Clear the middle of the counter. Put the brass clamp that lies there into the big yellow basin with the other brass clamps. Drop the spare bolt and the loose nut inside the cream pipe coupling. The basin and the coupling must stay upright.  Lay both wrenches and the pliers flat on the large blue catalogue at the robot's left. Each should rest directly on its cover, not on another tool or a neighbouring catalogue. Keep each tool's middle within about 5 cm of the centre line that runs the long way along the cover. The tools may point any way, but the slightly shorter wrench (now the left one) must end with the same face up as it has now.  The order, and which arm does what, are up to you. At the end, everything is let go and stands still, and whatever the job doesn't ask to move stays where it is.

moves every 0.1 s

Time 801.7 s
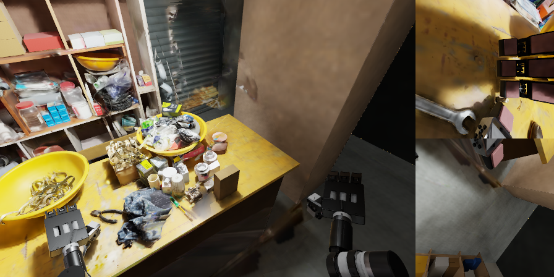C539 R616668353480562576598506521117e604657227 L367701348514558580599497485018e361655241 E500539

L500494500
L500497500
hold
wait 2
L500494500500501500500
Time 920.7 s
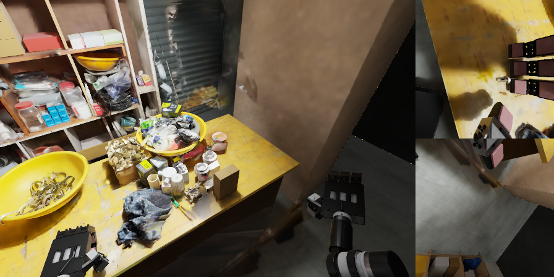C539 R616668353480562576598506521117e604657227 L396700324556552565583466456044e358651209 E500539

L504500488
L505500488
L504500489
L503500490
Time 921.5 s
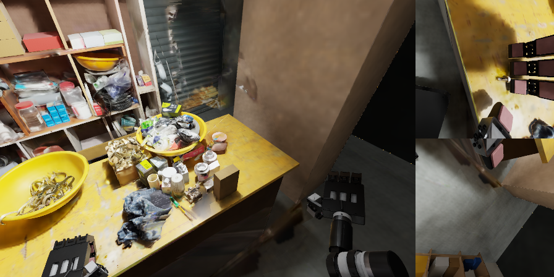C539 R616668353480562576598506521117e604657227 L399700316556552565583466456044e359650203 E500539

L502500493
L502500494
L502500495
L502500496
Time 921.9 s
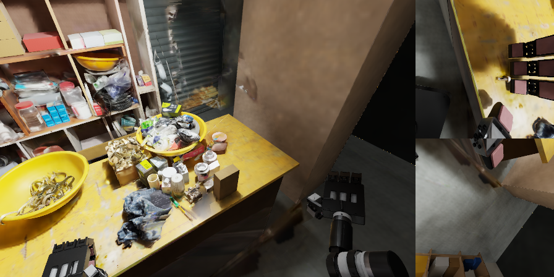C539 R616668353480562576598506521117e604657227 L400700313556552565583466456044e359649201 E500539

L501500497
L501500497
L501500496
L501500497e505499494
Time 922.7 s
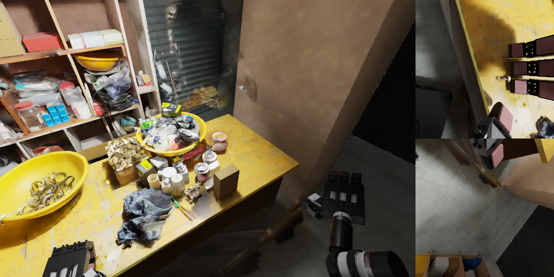C539 R616668353480562576598506521117e604657227 L401700311556552565583466456044e360649198 E500539

L501500497
L501500497
L501499498
L501499498
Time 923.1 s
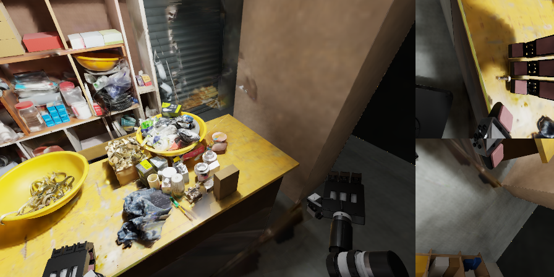C539 R616668353480562576598506521117e604657227 L401700310556552565583466456044e360649198 E500539

L501500498
L501500498
L501500498
L501500498e505499495
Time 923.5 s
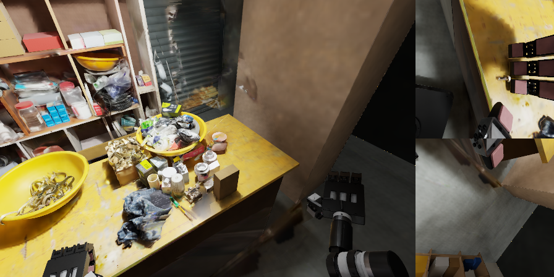C539 R616668353480562576598506521117e604657227 L401700309556552565583466456044e361649197 E500539

Le505499495
hold
hold
hold
L500500498
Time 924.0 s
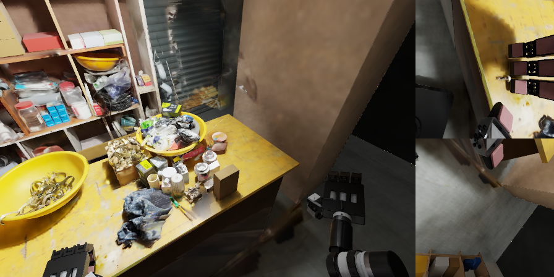C539 R616668353480562576598506521117e604657227 L402700309556551565583466456044e362648196 E500539

L501500495
L502500494
L502500495
L501500496
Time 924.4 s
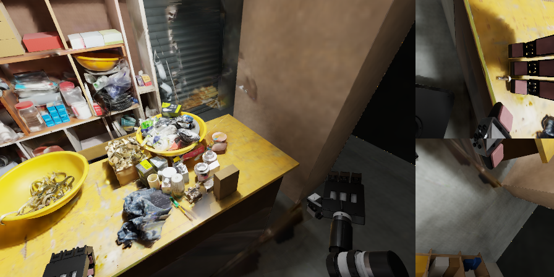C539 R616668353480562576598506521117e604657227 L402700307556552565583466456044e362648194 E500539

L501499496
L501499497
L501500497
L501500497e505499494
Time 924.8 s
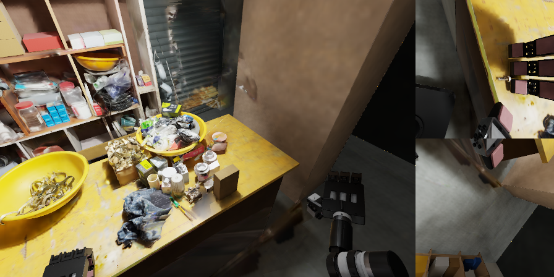C539 R616668353480562576598506521117e604657227 L402700305556551565583466456044e362647193 E500539

L501500497e506499494
L501500497
L501500498
L501500498
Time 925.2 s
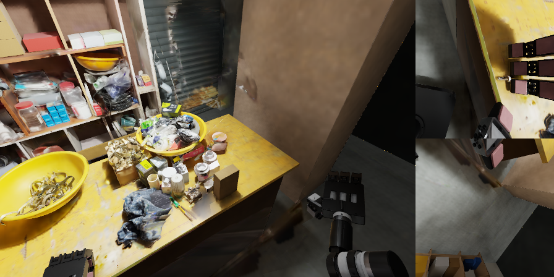C539 R616668353480562576598506521117e604657227 L403700304556551565583466456044e363647191 E500539

L501500498
L501500498
L500499498
L500500498
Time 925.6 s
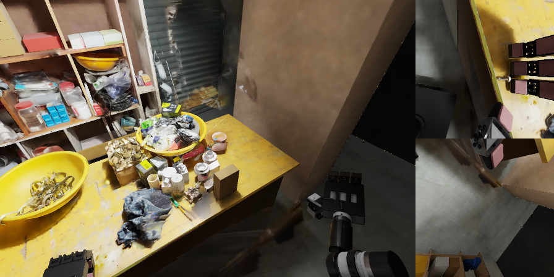C539 R616668353480562576598506521117e604657227 L403700303556551565583466456044e363647191 E500539

L501500498
L501499498
L501500498
Le504499496
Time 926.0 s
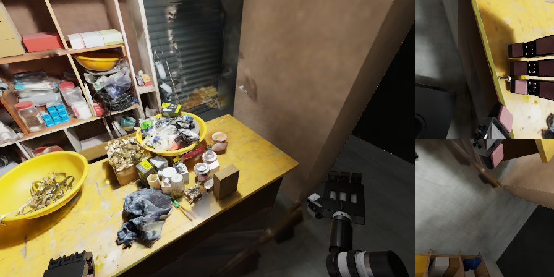C539 R616668353480562576598506521117e604657227 L403700303556551565583466456044e363646190 E500539

Le504499496
hold
hold
hold
L500499498
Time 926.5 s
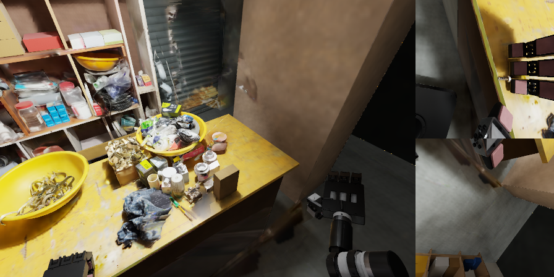C539 R616668353480562576598506521117e604657227 L403700302556552565583466456044e364646189 E500539

L501499497
hold
hold
L499500502
L499500505
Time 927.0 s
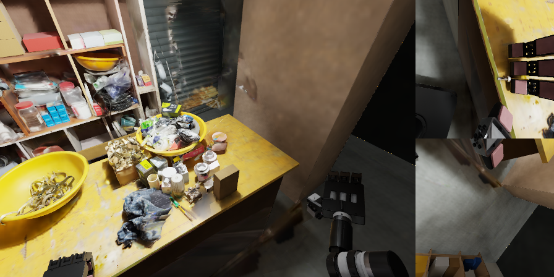C539 R616668353480562576598506521117e604657227 L403700302556552565583466456044e364646189 E500539

L499499506
L499497505
L499492502
L500487501
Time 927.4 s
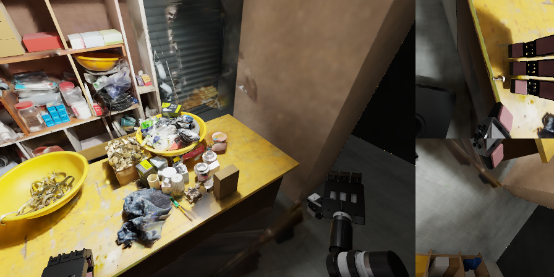C539 R616668353480562576598506521117e604657227 L403697304556552565583466456044e364646190 E500539

L500492500e505498495
L500492499e506498493
L500488498
L501489498
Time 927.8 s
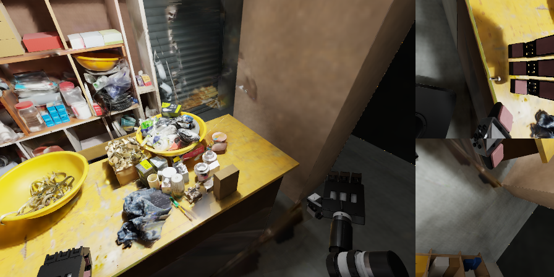C539 R616668353480562576598506521117e604657227 L403693303556552565583466456044e365645187 E500539

L501494499
hold
hold
hold
L498501500505504502500
